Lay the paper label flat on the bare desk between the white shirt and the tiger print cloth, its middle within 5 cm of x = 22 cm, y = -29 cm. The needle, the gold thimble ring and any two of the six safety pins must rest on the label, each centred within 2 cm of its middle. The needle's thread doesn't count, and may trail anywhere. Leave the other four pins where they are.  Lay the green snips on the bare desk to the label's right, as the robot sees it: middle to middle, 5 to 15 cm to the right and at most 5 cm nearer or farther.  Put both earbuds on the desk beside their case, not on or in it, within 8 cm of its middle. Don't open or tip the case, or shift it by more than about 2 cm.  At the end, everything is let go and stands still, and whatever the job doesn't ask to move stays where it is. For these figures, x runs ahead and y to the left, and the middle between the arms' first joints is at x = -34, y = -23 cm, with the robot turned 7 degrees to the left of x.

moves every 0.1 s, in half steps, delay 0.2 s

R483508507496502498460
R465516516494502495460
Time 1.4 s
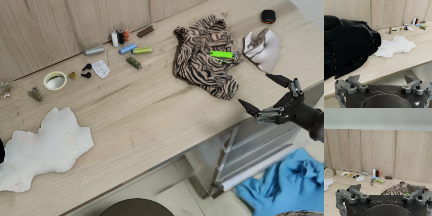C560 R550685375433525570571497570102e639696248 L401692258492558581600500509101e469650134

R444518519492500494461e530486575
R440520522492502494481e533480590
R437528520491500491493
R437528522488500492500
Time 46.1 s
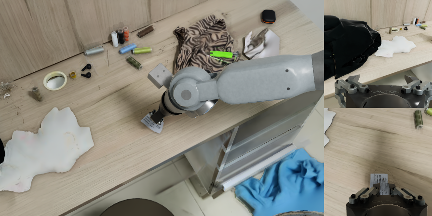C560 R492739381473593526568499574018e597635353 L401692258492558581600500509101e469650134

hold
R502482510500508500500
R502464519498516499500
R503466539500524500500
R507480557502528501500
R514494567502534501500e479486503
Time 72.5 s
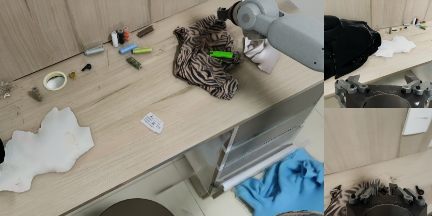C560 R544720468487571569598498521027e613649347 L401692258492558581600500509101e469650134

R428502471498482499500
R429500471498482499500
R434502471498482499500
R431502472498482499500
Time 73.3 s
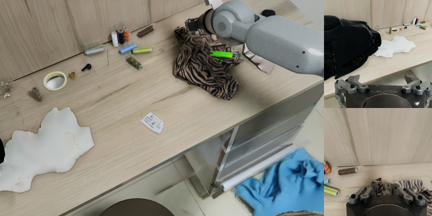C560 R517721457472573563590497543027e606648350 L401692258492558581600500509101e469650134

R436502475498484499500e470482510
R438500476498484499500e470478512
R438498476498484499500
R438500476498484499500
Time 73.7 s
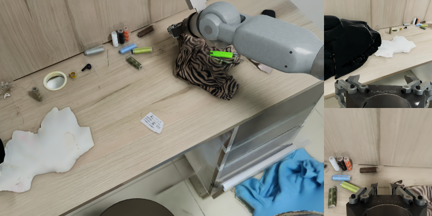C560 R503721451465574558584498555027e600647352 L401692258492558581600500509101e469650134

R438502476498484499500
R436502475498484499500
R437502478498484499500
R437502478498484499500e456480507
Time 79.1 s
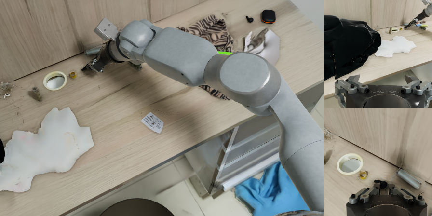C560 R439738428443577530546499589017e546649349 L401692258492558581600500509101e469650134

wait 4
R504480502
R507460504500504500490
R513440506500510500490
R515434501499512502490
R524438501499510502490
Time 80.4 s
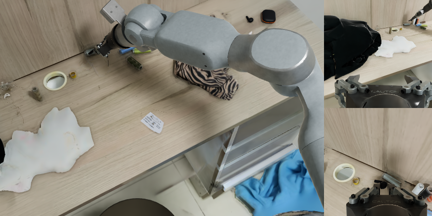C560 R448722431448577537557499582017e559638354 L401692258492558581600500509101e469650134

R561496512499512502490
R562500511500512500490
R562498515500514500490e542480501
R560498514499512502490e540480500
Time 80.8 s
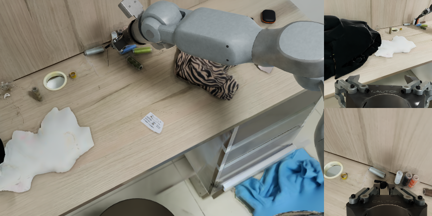C560 R462720435452577542565499576017e571635355 L401692258492558581600500509101e469650134

R565500517500512500490
R567502518500514500490
R562502515500512500490
R562500515500512500490
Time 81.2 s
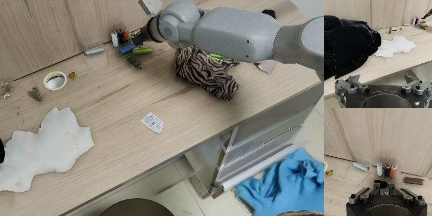C560 R475719439457577547573499569017e580633355 L401692258492558581600500509101e469650134

R565500517500514500490
R564500516499514502490
R564500516497512501490
R565500517498512499490
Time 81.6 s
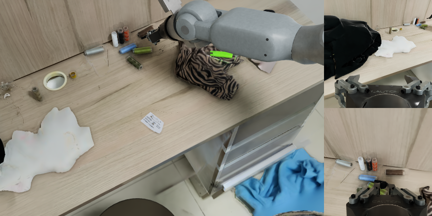C560 R489720443461577551579499561017e589632355 L401692258492558581600500509101e469650134

R566500520500514500490
R565502517500514500490
R565500517500514500490
R563498518500512500490
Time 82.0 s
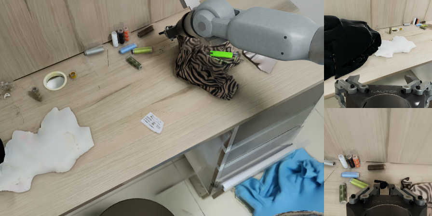C560 R503720447467577554585499553017e596632353 L401692258492558581600500509101e469650134

R564500519500512500490
R566502520500514500490
R566502520500514500490
R565500517499514502490
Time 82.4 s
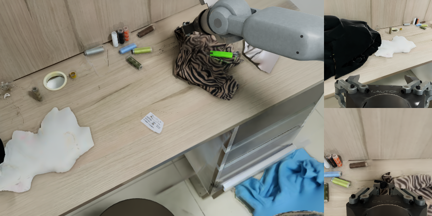C560 R517719451472577557589499545017e603632351 L401692258492558581600500509101e469650134

R567498518499514502490
R566500520500514500490
R565500521500514500490
R567500522500514500490
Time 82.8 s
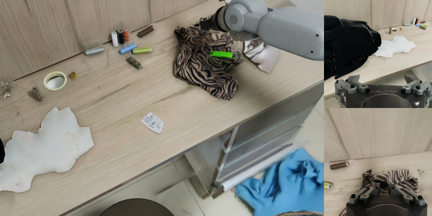C560 R530720455478577559593500536017e609632349 L401692258492558581600500509101e469650134

R573498523500516500490
R572498522502514501490
R569498523502514501490
R570500521500514500490
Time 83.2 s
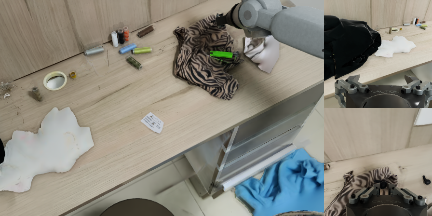C560 R544720459484577561596500526017e613632347 L401692258492558581600500509101e469650134

R568500520500514500490
R572502520500516500490
R572502520500516500490
R572504520500514500490
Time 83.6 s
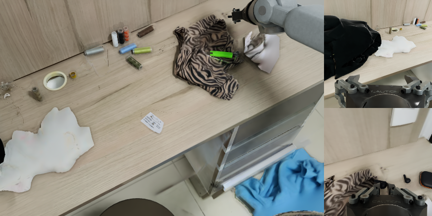C560 R557719463489577563599500517017e617633346 L401692258492558581600500509101e469650134

R574504521498514499490
R572504520498516499490
R570502521500516500490
R572504520500514500490
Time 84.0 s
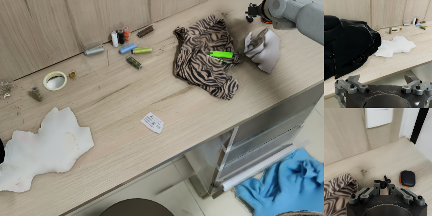C560 R572719468496577564600500507017e619633345 L401692258492558581600500509101e469650134

R574504521500514500490
R573508519500516500490
R572512518500516500490
R567524518500514500490
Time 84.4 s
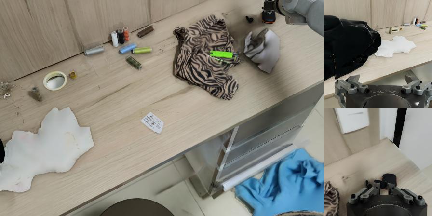C560 R585719472502577564600500497017e620634344 L401692258492558581600500509101e469650134

R563536518500512500490
R545546513498506499490
R531546509
R523540507e492528503
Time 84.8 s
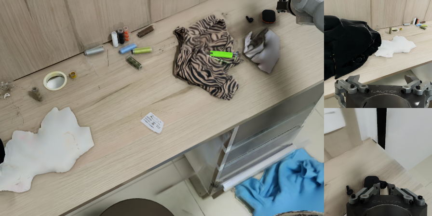C560 R598724475507577563599500488017e619637345 L401692258492558581600500509101e469650134

R514524503e497520501
R506522501
R504522502
R506524501
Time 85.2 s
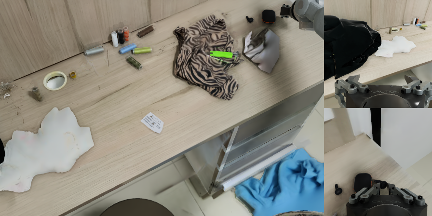C560 R602731476508577563599499488017e617641346 L401692258492558581600500509101e469650134

R505520503
R504518502
R504518502
R504518500
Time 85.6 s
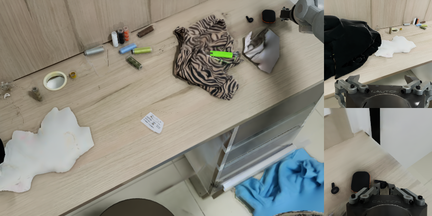C560 R603734477508577563599500488017e616643346 L401692258492558581600500509101e469650134

R504516502
R502510501
R500506500
hold
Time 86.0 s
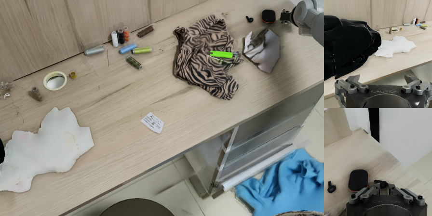C560 R604737477508577563599500488017e615644347 L401692258492558581600500509101e469650134

hold
hold
hold
hold
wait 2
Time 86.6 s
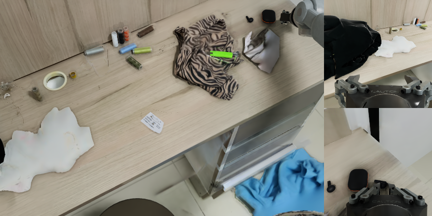C560 R604738477508577563599500488017e615645347 L401692258492558581600500509101e469650134

R500500500500500500516
R500500500500500500516
R500500500500500500513
hold
hold
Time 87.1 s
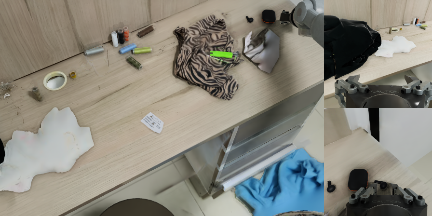C560 R604738477508577563599500488030e615645347 L401692258492558581600500509101e469650134

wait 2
R496480498501494498500
R495460497501488498500
R487446494498476499500
R483446489496466498500
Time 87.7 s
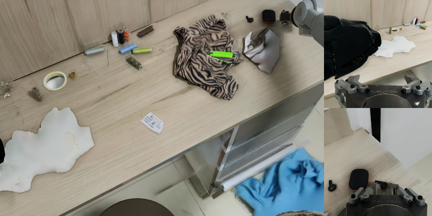C560 R603736477507577563600499491032e616643346 L401692258492558581600500509101e469650134

R475450483496464498500
R469458478497464496500
R461472474497462496500
R465484476496462498500
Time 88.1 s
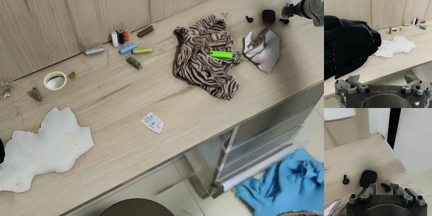C560 R599726474493578562599497515032e621637343 L401692258492558581600500509101e469650134

R467492472496462498500
R469492473497464496500
R462494472497464496500
R458496472497464496500
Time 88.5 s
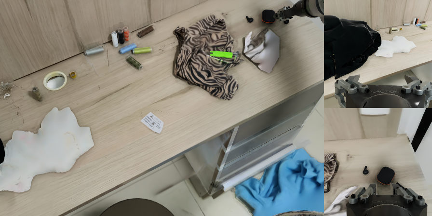C560 R590723468477580555590496543032e623634342 L401692258492558581600500509101e469650134

R454496471497464496500
R456496471497462496500
R456496471499462497500
R458496472499464497500
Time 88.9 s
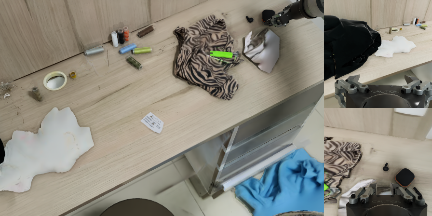C560 R581723460465582545574495567032e622632343 L401692258492558581600500509101e469650134

R459498471497464496500
R456498471498462495500
R458500472498462495500
R459502471497464496500
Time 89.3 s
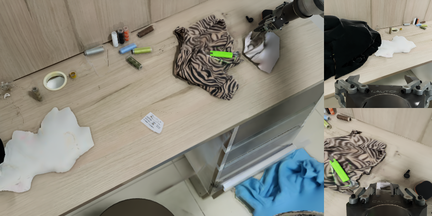C560 R571723453456584532553495585032e617631346 L401692258492558581600500509101e469650134

R461502471497464496500
R461502471498464495500
R460502473498464495500
R459502471497462496500
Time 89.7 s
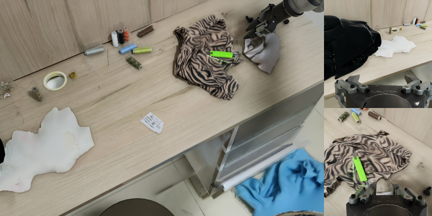C560 R561723446451585517526496596032e609633349 L401692258492558581600500509101e469650134

R465502476498466495500
R473502482500474496500
R476500486499480497500
R488500492498488499500
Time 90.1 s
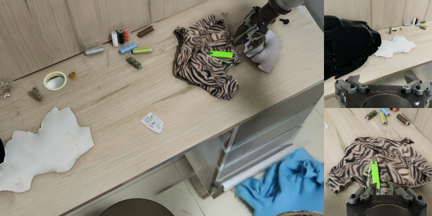C560 R553723439451587502500498600032e598636353 L401692258492558581600500509101e469650134

R488500496500490500500
R491500496501490498500
R486500493501490498500
R488500492498490499500
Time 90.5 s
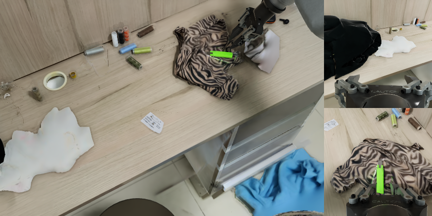C560 R550724437452587496489499599032e592639354 L401692258492558581600500509101e469650134

R491500491498490499500e476522504
R488500496501492498500
R487496496500492500500
R493500496
